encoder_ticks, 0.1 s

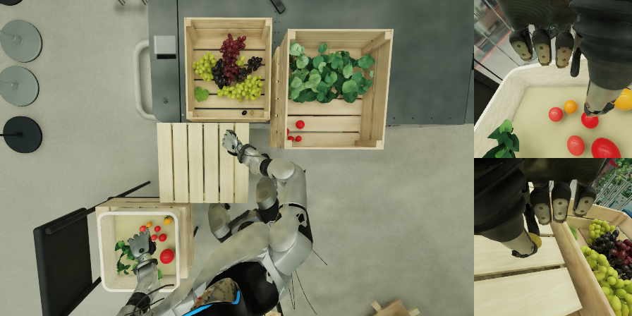R joints -41 -35 85 30 -44 25 -14, 260 -151 176, -2 -4 -100, 86 51 -3, 12, tips -22 78 138, -23 107 141, -20 81 88, -31 82 80, -48 89 77. L joints -12 97 -79 -13 19 32 34, 123 351 270, -13 18 -97, 99 -7 -15, 46, tips 4 63 143, 3 125 144, 11 84 89, 24 88 82, 39 94 78. Camera 252 -172 987, -8 6 -99, -56 -83 0
1582,1648,3017,2391,1548,2337,1890,12,-22,78,138,-23,107,141,-20,81,88,-31,82,80,-48,89,77,1907,3148,1146,1896,2268,2417,2440,46,4,63,143,3,125,144,11,84,89,24,88,82,39,94,78

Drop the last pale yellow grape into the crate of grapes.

1561,1631,2997,2457,1572,2302,1876,0,-22,78,138,-23,107,141,-20,81,88,-31,82,80,-48,89,77,1907,3148,1146,1896,2268,2417,2440,49,4,64,143,3,124,144,11,84,89,24,88,82,39,94,78
